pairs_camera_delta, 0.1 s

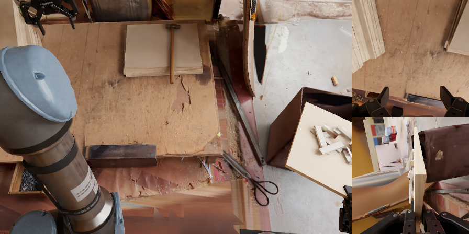R 442 193 692, 2 -74 67, -16 66 74, 12. L -363 -268 838, 5 63 77, 96 -24 14, 87. Camera 909, 1 -47 -88

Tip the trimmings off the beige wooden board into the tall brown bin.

R: position x=+5 y=-30 z=-34 rotation rx=-7.7 ry=-4.0 rz=+2.0 grip=-12
